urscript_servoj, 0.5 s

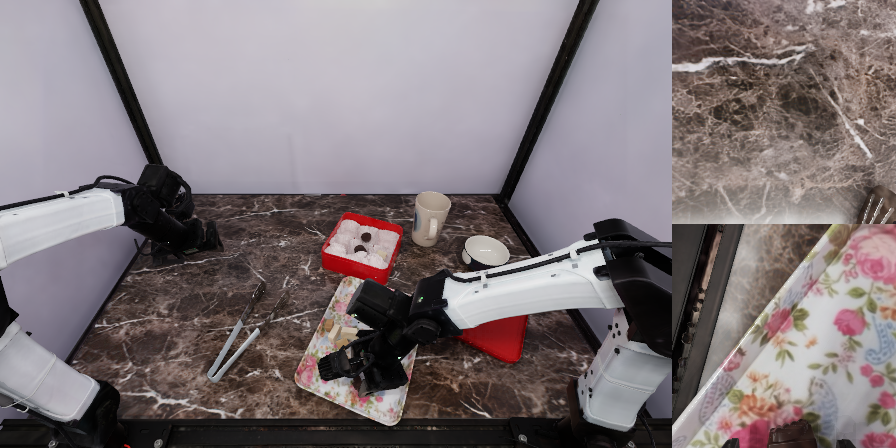R joints 72 101 58 -27 -14 -35, 98 -37 35, -10 40 -91, 96 28 2, 43. L joints -9 86 64 -42 7 -22, 347 322 123, 39 -19 -90, 13 -96 26, 95. Camera -171 11 658, 76 0 -65, 0 -100 0
servoj([1.2529, 1.7572, 1.0154, -0.4699, -0.2415, -0.6186]) # right
rq_move(139) # right
servoj([-0.1596, 1.5075, 1.1146, -0.7381, 0.1203, -0.3779]) # left
rq_move(0) # left

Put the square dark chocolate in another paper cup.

servoj([1.2505, 1.7886, 1.0232, -0.4731, -0.2310, -0.6151]) # right
rq_move(138) # right
